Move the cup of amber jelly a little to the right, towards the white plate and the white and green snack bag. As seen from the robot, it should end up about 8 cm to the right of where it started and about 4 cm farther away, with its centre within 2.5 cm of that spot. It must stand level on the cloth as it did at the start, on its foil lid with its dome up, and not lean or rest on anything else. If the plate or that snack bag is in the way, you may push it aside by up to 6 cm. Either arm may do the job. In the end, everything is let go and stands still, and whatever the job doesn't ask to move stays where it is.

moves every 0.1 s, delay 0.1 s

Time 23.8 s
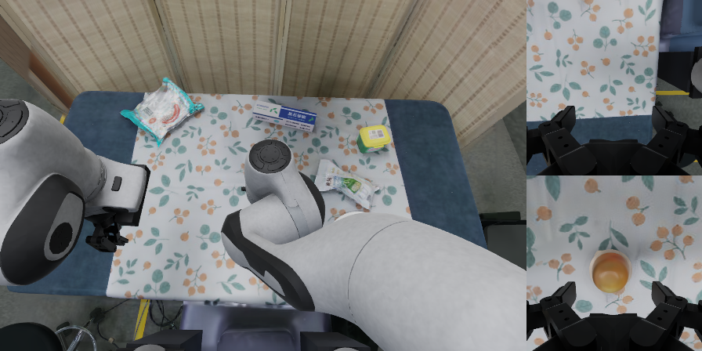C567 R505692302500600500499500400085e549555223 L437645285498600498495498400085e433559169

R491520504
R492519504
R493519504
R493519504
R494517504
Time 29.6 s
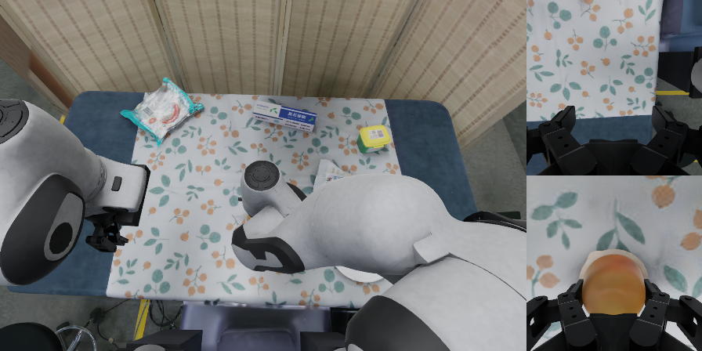C567 R502716304500600500498500400061e544565245 L437645285498600498495498400085e433559169

R502484498
R502487499
R503493497
R503499496
R502503496
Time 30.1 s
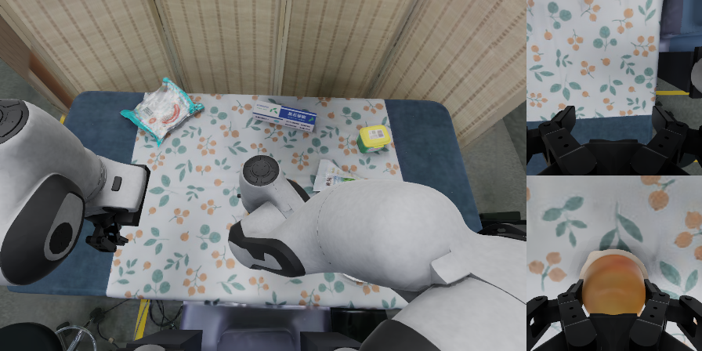C567 R502710304500600500499500400061e545563241 L437645285498600498495498400085e433559169

R501504498
R499503500
R498502502
R498501503
R498501503
R498501503
R498502502
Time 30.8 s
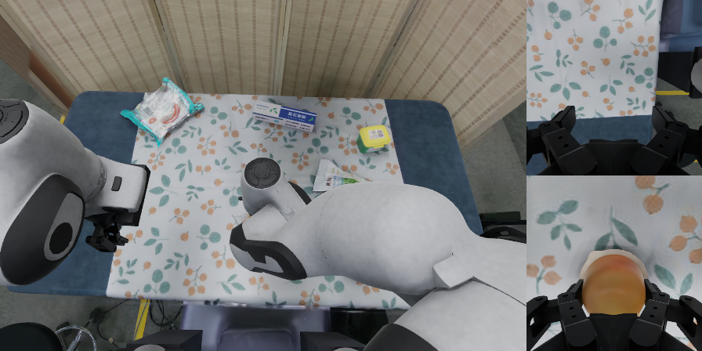C567 R503711303500600500499500400061e545562241 L437645285498600498495498400085e433559169

R498502502
R499502501
R499502501
R499502501
R509502506
R519502512
R532502519
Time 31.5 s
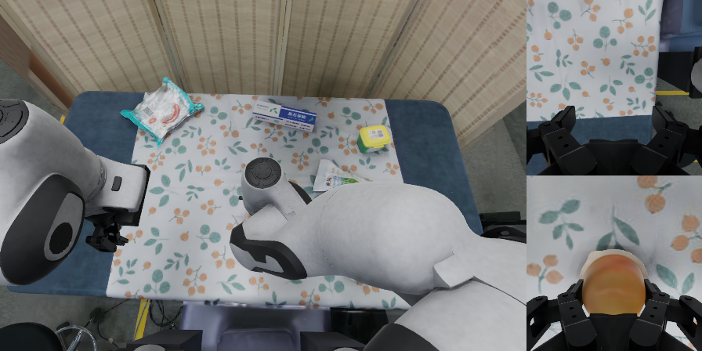C567 R504711304500600500499500400061e546562241 L437645285498600498495498400085e433559169

R538502522
R535502521
R528504518
R520506515
R514507513
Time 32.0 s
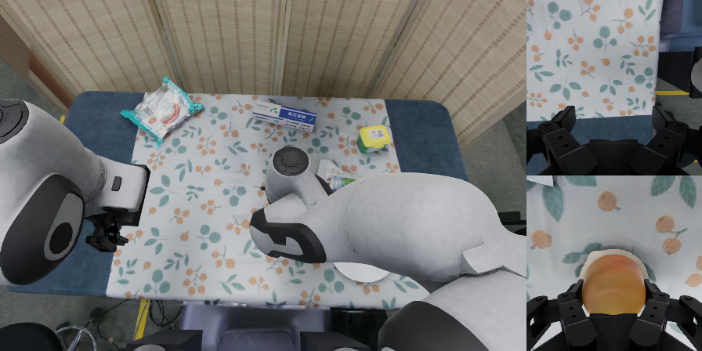C567 R517711310500600500499500400061e550562242 L437645285498600498495498400085e433559169

R510508512
R508508511
R505510510
R503512508
R501513507
